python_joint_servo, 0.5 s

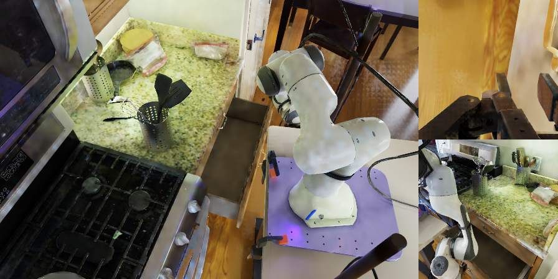R joints -63 81 -20 -95 87 141 -60, 473 47 -241, -10 30 -95, 5 95 30, 30. Camera -521 274 1079, 60 8 -80, 13 -99 0
arm.servo_j([-1.107, 1.422, -0.355, -1.663, 1.518, 2.458, -1.050])
arm.gripper.move(0.030)

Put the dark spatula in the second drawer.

arm.servo_j([-0.838, 1.074, -0.483, -1.968, 1.299, 2.450, -0.888])
